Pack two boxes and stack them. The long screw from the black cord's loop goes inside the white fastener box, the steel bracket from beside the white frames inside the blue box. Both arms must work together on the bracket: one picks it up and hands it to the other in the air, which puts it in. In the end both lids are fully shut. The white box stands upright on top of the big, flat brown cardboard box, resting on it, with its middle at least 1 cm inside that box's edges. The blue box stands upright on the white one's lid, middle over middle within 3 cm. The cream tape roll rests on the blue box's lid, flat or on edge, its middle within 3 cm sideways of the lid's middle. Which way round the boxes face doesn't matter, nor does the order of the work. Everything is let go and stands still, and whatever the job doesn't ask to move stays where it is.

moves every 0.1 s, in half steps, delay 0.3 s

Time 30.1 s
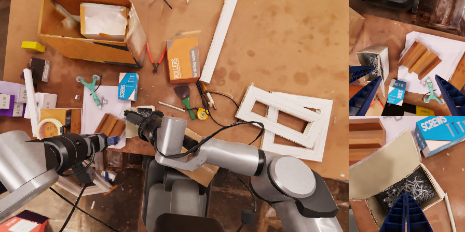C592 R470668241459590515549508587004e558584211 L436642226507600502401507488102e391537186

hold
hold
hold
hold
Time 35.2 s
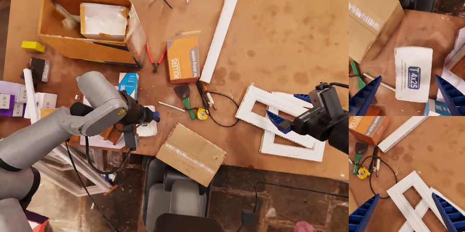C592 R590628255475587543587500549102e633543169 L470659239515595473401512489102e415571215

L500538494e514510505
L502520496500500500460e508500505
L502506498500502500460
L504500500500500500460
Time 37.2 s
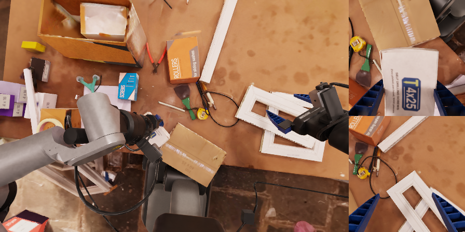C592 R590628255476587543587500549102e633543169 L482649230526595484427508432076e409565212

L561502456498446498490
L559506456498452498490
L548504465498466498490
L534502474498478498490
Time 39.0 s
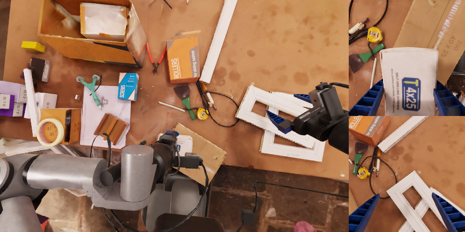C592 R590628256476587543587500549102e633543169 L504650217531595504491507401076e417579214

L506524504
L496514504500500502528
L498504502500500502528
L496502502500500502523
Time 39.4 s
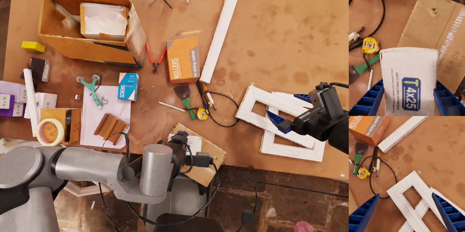C592 R590628256476587543587500549102e633543169 L512656216531595503491506401076e426583217

L496502502500498502505
L494504502
L496504502
L496502502
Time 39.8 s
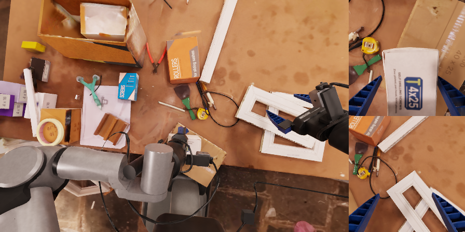C592 R590628256476587543587500549102e633543169 L512657216531595503490506401101e426583217

L496502500
hold
hold
hold
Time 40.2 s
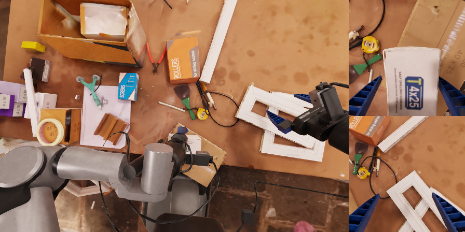C592 R590628256476587543587500549102e633543169 L512657217531595503491506401102e426582217

L498476500
L500448500
L491420519502494498500
L478408531502486498500
L446444562502462496500e443436494
L423484583500442494500e426448469
L404512590498434498500
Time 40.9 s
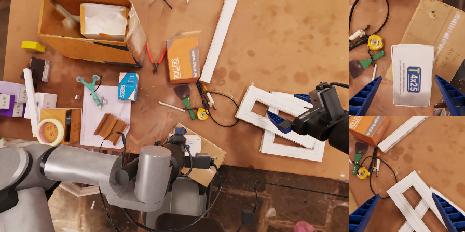C592 R590628256476587543587500549102e633543169 L509646218530595503495505400102e423577218

L406518590498434496500
L404524590498436496500
L404528590498434496500
L406536588500434496500
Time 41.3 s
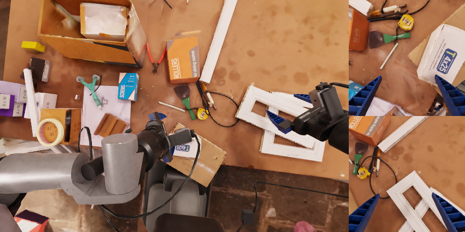C592 R590628256476587543587500549102e633543169 L493643235529595515536504407102e411568213

L406540588502436496500e484524469
L407544586502436496500e492534474
L411546584502434494500
L417544578502438494500
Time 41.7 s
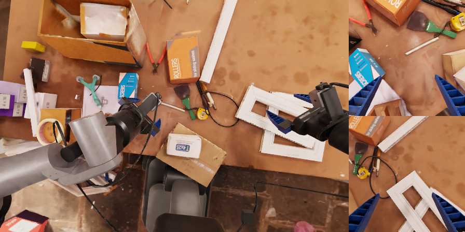C592 R590628256476587543587500549102e633543169 L473650254521594527575502434102e404567206

L423540573500444496500
L445530554500460496500
L466518538502472498500e514528499
L487508521502486498500e510522497
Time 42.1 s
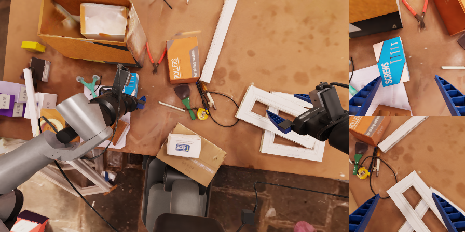C592 R590628256476587543587500549102e633543169 L455659271509593535597500475102e404573203

L500504504
hold
hold
hold
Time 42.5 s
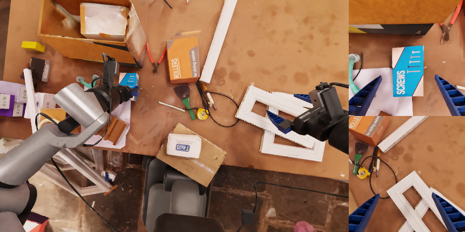C592 R590628256476587543587500549102e633543169 L448662277504593537600499492102e406577203

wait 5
L500520500500502500500
L500540502500504500500
L496560498
L496568496
L498556494
L498538496
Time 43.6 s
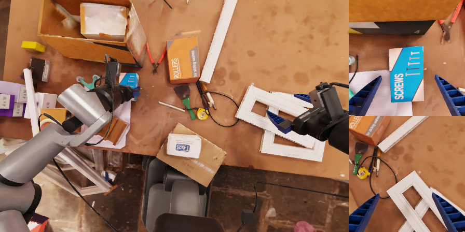C592 R590628256476587543587500549102e633543169 L449667278506593537600498490102e408580203

L496518500500500502460
L496508498500500502460
L498502498500500500460
L498502498498500500460
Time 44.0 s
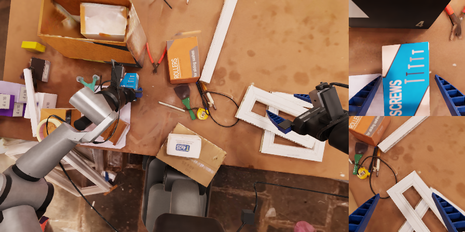C592 R590628256476587543587500549102e633543169 L449677278506593537600498491095e411585203

L498502498498500500460
L498502498500500500460
L498474498
L500444496
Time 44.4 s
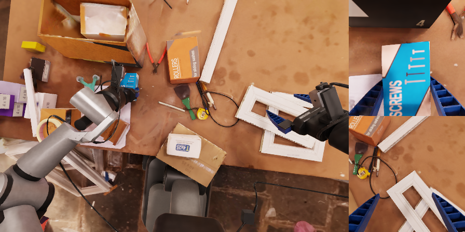C592 R590628256476587543587500549102e633543169 L448677278506593537600498490073e411585203

L521414481502522502490e465466484
L544396465506544502490e457454479
L562402438506558500490
L567410423506566502490
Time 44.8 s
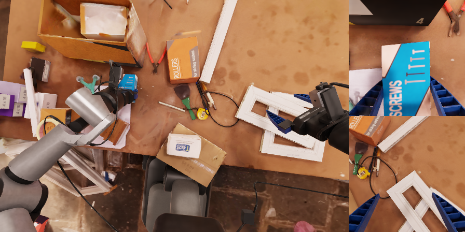C592 R590628256476587543587500549102e633543169 L449671275506593535599499487073e408581202

L575418415506570502490
L575424415506572502490
L578436411506570500490
L582444408506570498490e494488496
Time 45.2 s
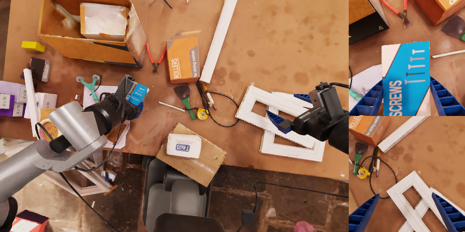C592 R590628256476587543587500549102e633543169 L462652261520592532584501446073e400571198

L586458402506572498490e504508502
L590466402506568496490
L588472402506566498490
L584474406506564498490
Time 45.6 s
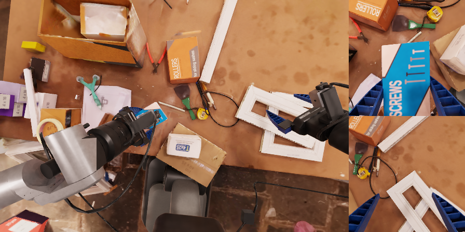C592 R590628256476587543587500549102e633543169 L478641240534592521545503411073e397565197

L564480430504548498490
L543484453504534498490
L521490481502516498490
L510494493
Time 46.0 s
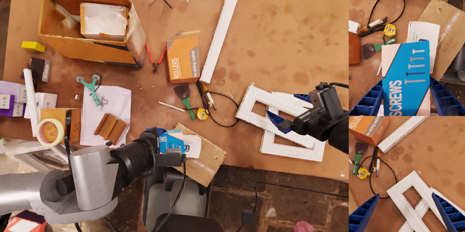C592 R590628256476587543587500549102e633543169 L494636221541591506501506400073e402569202

L502496502
L502498504
L502498504
L502498502
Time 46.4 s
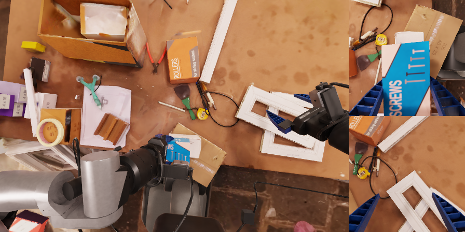C592 R590628256476587543587500549102e633543169 L498635216543590502491506401073e405572205

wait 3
L522510497
L544520493
L553532487
L551538489
L529532490
L508524495e509502507
L498516500500500502531e500492506
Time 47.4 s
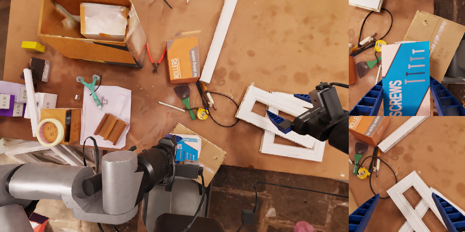C592 R590628256476587543587500549102e633543169 L507640215543590503491507401073e411578208

L496506502502500502531
L498502500502500502525
L496504496500500502506
L498504496
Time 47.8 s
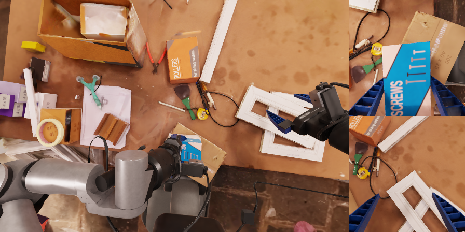C592 R590628256476587543587500549102e633543169 L509643215543590503490507401087e414581210

L498504498
L498504498
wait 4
L498474500
L498448500
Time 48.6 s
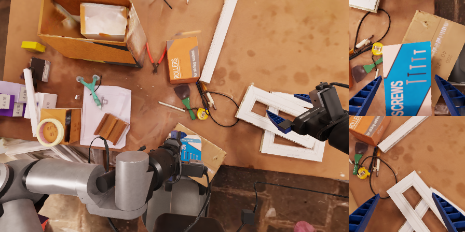C592 R590628256476587543587500549102e633543169 L509644215543590503490508401102e414580210

L467432514502500500460
L431434522500500502460
L396466531500500504460
L378494534502500504472
L364512531499496508484
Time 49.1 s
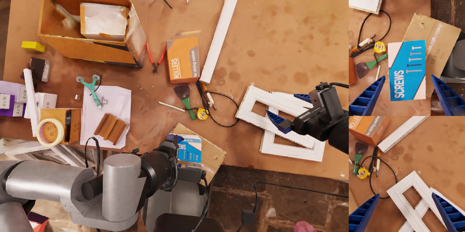C592 R590628256476587543587500549102e633543169 L504634215542591501490506401078e410573209

L364512533499496508494
L366512533498496506500
L364512531498494506500
L364512531497494508500
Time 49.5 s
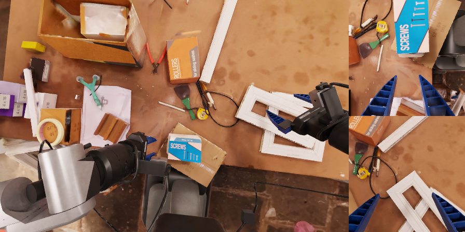C592 R590628256476587543587500549102e633543169 L480633220539592500488505401041e395553195

L364512531497496508500
L366512531498496506500
L364512529499496508500
L364512529497496508500
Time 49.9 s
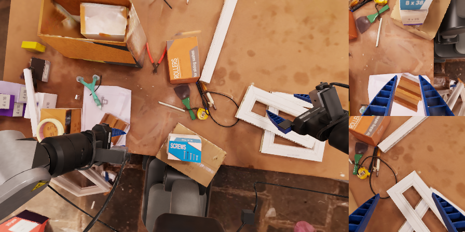C592 R590628256476587543587500549102e633543169 L452635227536593499488503401040e391537184

L367512527496496506500
L370512528498496506500
L370512528498496506500
L370512528498498506500
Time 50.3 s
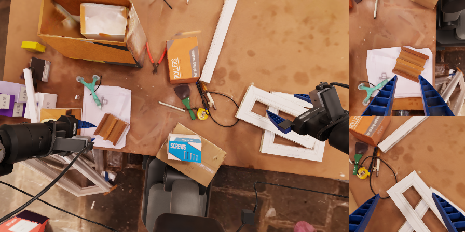C592 R590628256476587543587500549102e633543169 L424637233531595498489501401040e391533182

L372512530498498504500
L382508534500498504500e504586530
L390506535500498504500e517588545
L422506527
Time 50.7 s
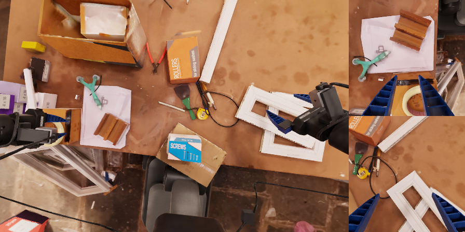C592 R590628256476587543587500549102e633543169 L396640237527596495489498401040e391541185

L452502525502496502500
L479500515
L497498510
L502498504
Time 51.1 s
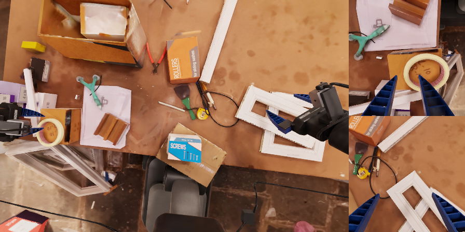C592 R590628256476587543587500549102e633543169 L376642242524597494490497401040e393556193

hold
hold
L498496504
hold
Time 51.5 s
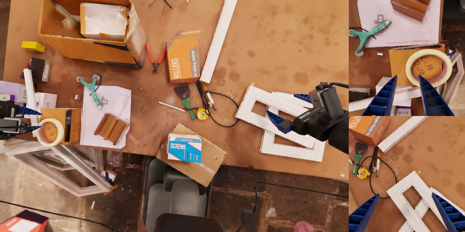C592 R590628256476587543587500549102e633543169 L374642243524597495490497401040e395558196

hold
hold
hold
L508518497504500498500
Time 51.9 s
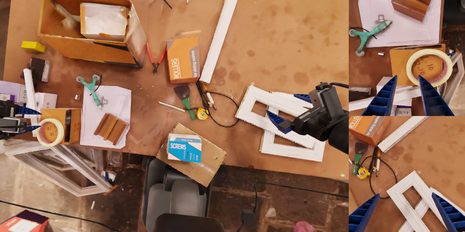C592 R590628256476587543587500549102e633543169 L374642243524597495491497400040e395558195

L516536497508500495500
L511552491
L504560494
L502552498
L500536500
L500514504500500500460
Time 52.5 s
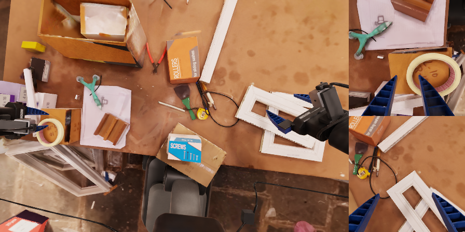C592 R590628256476587543587500549102e633543169 L376650243525597499490501400040e394560194

L502504502500500500460
L500500502500500500475
L500500500500500500487
L500502500500500500487
